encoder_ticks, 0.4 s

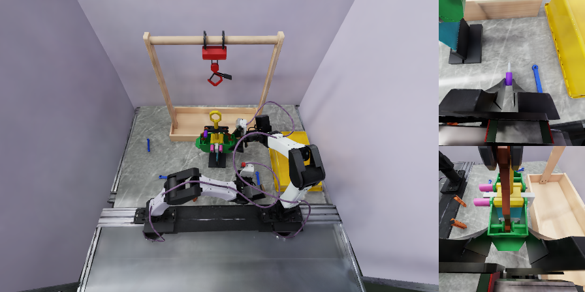R joints 14 97 58 -4 -65 -40, 334 -65 161, 6 96 -27, 100 -6 0, 70. L joints -84 122 80 -21 -59 -62, 183 -128 60, 88 -13 -46, -13 -99 2, 16. Camera -184 0 968, 53 -1 -85, -1 -100 0
2212,3157,2708,2008,1303,1594,70,1088,3441,2956,1805,1380,1344,16

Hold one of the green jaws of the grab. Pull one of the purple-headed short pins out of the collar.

2212,3157,2708,2007,1303,1594,29,1095,3489,2934,1865,1393,1348,0
